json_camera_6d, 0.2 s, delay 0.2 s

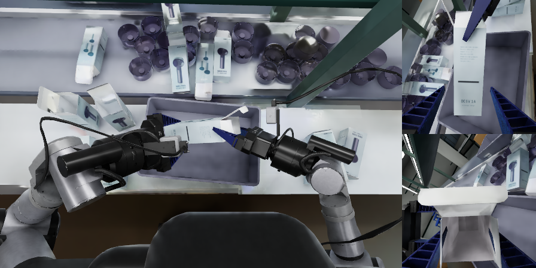R 56 -20 650, -84 -44 31, 43 -19 88, 69. L -56 6 625, 64 -21 74, 15 98 15, 77. Camera 884, 3 -25 -97
{"right": {"position": [0.056, -0.020, 0.650], "rotation": [0.328, -0.878, -0.350, 0.427, -0.193, 0.884], "gripper": 0.069}, "left": {"position": [-0.056, 0.006, 0.625], "rotation": [0.751, -0.011, -0.660, 0.149, 0.977, 0.153], "gripper": 0.077}}

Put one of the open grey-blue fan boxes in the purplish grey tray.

{"right": {"position": [0.055, -0.020, 0.650], "rotation": [0.328, -0.877, -0.351, 0.426, -0.194, 0.884], "gripper": 0.066}, "left": {"position": [-0.025, -0.001, 0.657], "rotation": [0.750, -0.003, -0.662, 0.144, 0.977, 0.159], "gripper": 0.068}}
